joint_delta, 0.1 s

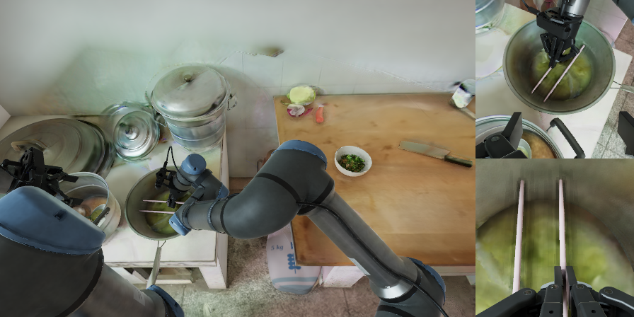R joints -41 -147 -81 -16 105 -28, 590 269 54, 9 49 -87, 98 -18 0, 5. L joints -38 -94 -106 -90 57 123, 478 467 346, 25 -56 -79, -91 -41 0, 88. Camera 0 7 1011, 63 -4 -77, -10 -99 -3

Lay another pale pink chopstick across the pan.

R500500500500500500514 L500500500500500500499
